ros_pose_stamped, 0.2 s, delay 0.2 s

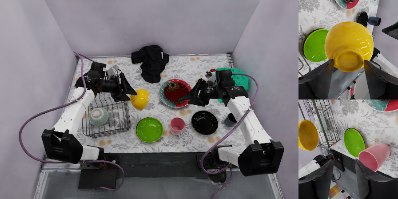R 253 -154 225, 40 67 -62, -13 -63 -76, 40. L 268 125 246, 30 -71 -63, 5 -65 76, 55. Camera -181 17 960, 51 2 -86, 0 -100 -3
right_pose: {position: {x: 0.2528, y: -0.1538, z: 0.2249}, orientation: {x: -0.890, y: 0.145, z: -0.160, w: 0.403}}
right_gripper: {position: 0.0402}
left_pose: {position: {x: 0.2681, y: 0.1248, z: 0.2461}, orientation: {x: 0.899, y: 0.088, z: 0.129, w: 0.409}}
left_gripper: {position: 0.0551}

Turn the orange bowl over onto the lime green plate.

right_pose: {position: {x: 0.2559, y: -0.1025, z: 0.2612}, orientation: {x: -0.822, y: 0.125, z: -0.141, w: 0.537}}
right_gripper: {position: 0.0479}
left_pose: {position: {x: 0.2618, y: 0.0708, z: 0.2646}, orientation: {x: 0.796, y: 0.091, z: 0.133, w: 0.583}}
left_gripper: {position: 0.0139}
